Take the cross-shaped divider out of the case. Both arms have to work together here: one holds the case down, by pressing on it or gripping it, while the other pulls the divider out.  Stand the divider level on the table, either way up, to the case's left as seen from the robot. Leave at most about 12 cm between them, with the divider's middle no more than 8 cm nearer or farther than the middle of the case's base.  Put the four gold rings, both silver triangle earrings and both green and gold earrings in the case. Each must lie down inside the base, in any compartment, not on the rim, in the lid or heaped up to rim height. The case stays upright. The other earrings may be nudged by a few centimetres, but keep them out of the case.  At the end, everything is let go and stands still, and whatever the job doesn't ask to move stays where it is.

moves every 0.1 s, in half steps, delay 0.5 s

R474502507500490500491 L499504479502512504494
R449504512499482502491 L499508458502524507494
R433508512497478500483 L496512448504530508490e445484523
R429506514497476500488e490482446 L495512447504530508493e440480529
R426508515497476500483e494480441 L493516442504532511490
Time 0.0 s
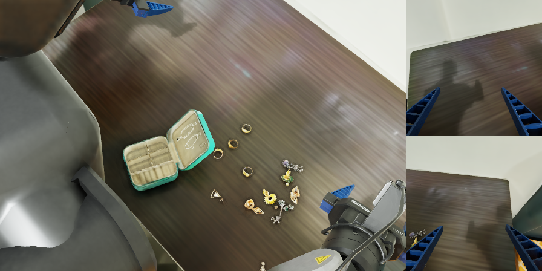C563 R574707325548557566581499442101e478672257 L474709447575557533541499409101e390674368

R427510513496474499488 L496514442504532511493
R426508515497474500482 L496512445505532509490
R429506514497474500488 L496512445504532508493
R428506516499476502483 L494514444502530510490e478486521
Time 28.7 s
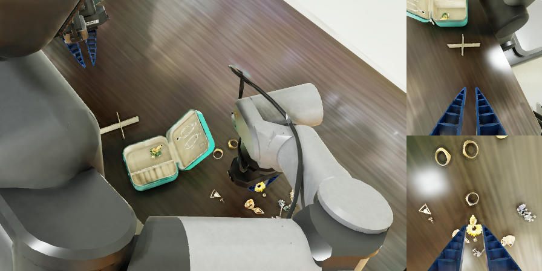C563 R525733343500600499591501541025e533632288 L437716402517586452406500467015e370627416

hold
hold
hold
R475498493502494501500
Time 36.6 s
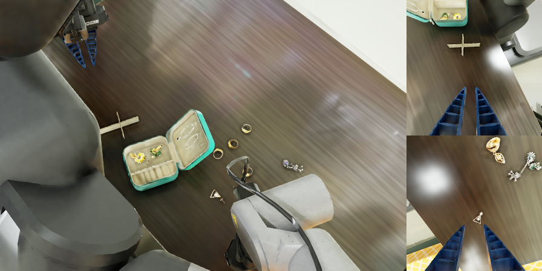C563 R523729303499600500594501533030e536618254 L437716402517586452406500466015e370627416

hold
hold
hold
hold
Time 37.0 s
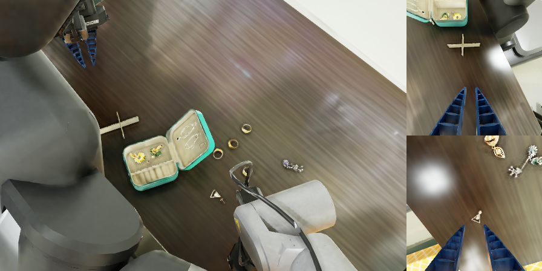C563 R524731301499600499595501533030e535619254 L437716402517586452406500466015e370627416

R503516503
R506530502501502498500
R500534500
R497532497
R496524499
R497514497
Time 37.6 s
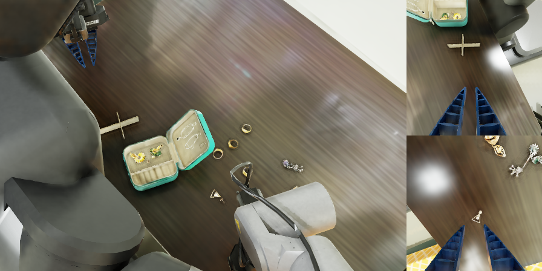C563 R525732301499600500595501532030e535620253 L437716402517586452406500466015e370627416

R498506499500500500495
R498504499500500500495
R497502500500500500490
R497502500500500500490
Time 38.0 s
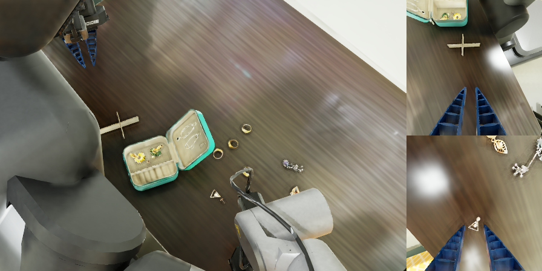C563 R525738302500600500595500532030e534624255 L437716402517586452406500466015e370627416

R498502499500500500490
R498500499500500500491
R498500499500500500492
R498500499500500500493
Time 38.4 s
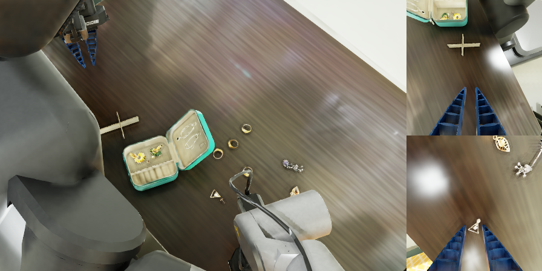C563 R525739302500600500595500532025e534625255 L437716402517586452406500466015e370627416

R498500499499500502495
R498500499499500502505
R500488500
R500476500
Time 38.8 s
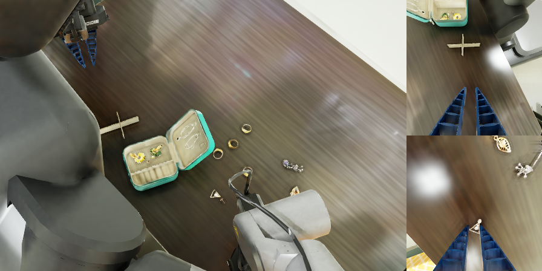C563 R525739302500600500595500532016e534625255 L437716402517586452406500467015e370627416

R500452500
R502434504
R502456507
R502484507
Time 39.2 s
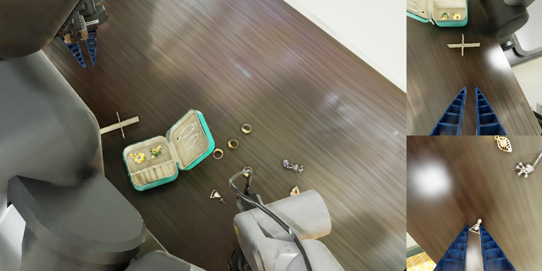C563 R525739301500600500595500532016e534624255 L437716402517586452406500467015e370627416

hold
hold
hold
R483498517
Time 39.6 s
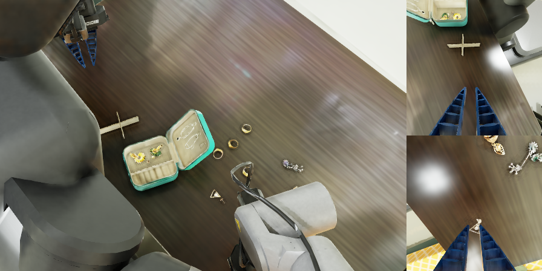C563 R525730301500600499595501532016e535619253 L437716402517586452406500467015e370627416

R465498533500502500500
R451496548503502500500
R450496549
R448498548502502501500
R448498548
R448498548502502501500
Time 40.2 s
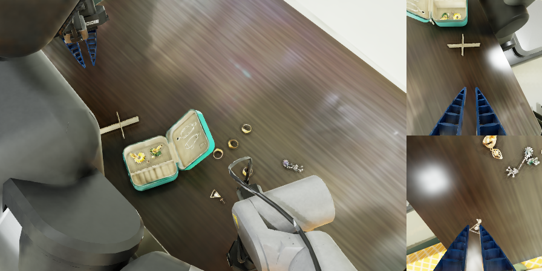C563 R524729302500600499595500531016e535618253 L437716402517586452406500467015e370627416

R450496549
R450496549500502500500
R450498549
R451498550503502500500
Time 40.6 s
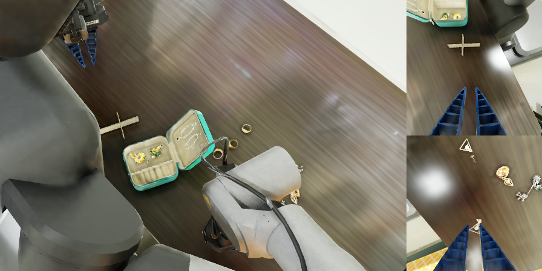C563 R513729312500600499596500528016e535625262 L437716402517586452406500467015e370627416

R452498549
R451498548500502500500
R451498548
R450498549502502501500e483500574
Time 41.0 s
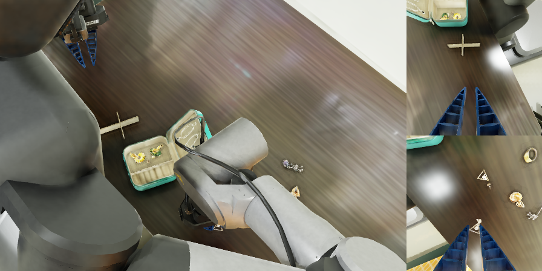C563 R503728321500600499597500526016e534632272 L437716402517586452406500467015e370627416

R451498548502504501500e484492577
R455498546
R452498546498502499500
R451498545
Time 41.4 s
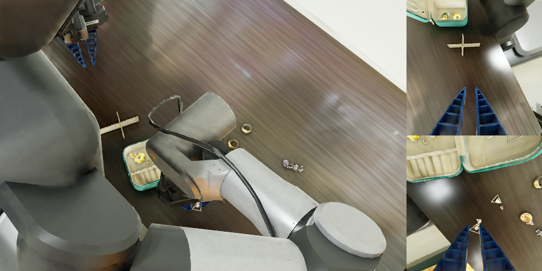C563 R493728330500600500597500524016e531637284 L437716402517586452406500467015e370627416

R451496548500504500500e469486570
R449498546e467480572
R456498547501500498500
R473500527
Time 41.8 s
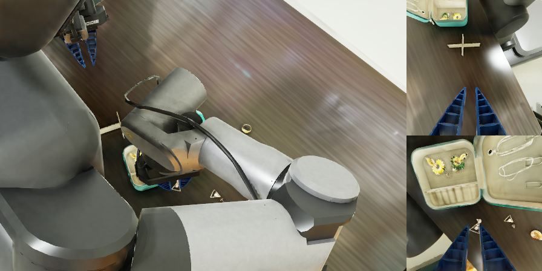C563 R482727340500600500598500522016e526638298 L437716402517586452406500467015e370627416

R478510521
R475518524501502498500e474492535
R475516521e475488534
R494518511
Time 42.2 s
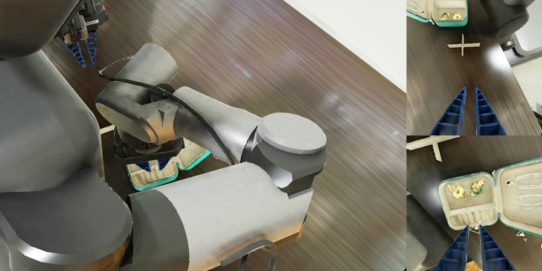C563 R472727349500600500598500519016e520637310 L437716402517586452406500466015e370627416

R500524503
R500524500
R498518499
R498516499
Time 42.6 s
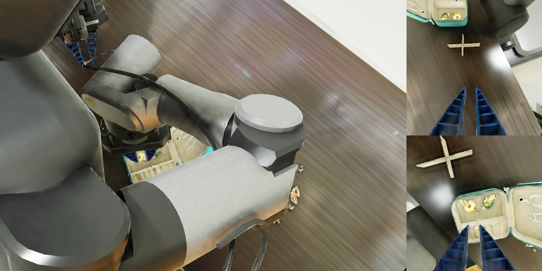C563 R466729354499600500598500518016e515638316 L437716402517586452406500466015e370627416

R498516499
R498514499
R500514500
R500510500
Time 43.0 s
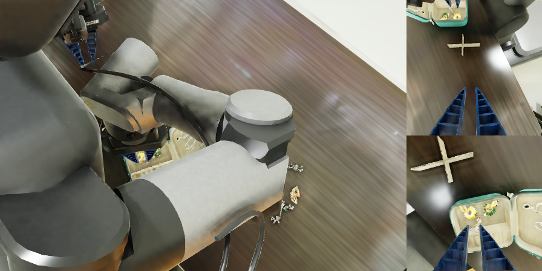C563 R466732355500600500598500518016e513638318 L437716402517586452406500466015e370627416

R500506500499500502514
R498504499499500502505
hold
hold
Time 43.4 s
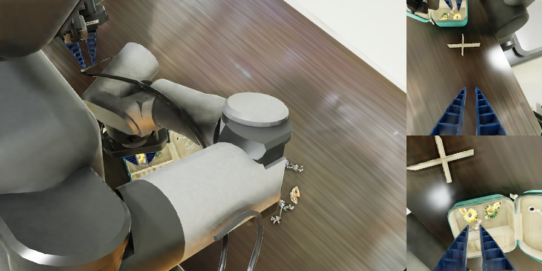C563 R466735355500600500598500518016e512639318 L437716402517586452406500466015e370627416

hold
hold
R499476502
R499448502
